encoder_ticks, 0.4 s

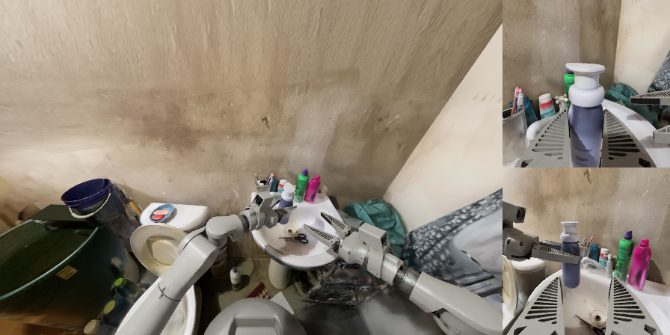R joints -104 -15 29 -135 21 -8 40, 398 -230 141, 83 50 -25, 52 -85 1, 93. L joints 60 20 26 -131 -8 37 -20, 482 -136 152, 59 -76 -26, -79 -61 0, 64. Base. Camera 50 24 619, 84 0 -54, 0 -100 0
863,1881,2373,510,2292,1961,2503,93,2730,2276,2347,557,1953,2465,1826,64,0,0,2048

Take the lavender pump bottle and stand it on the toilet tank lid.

774,1991,2436,505,2311,2028,2474,94,2827,2307,2258,493,1936,2444,1838,58,0,0,2048
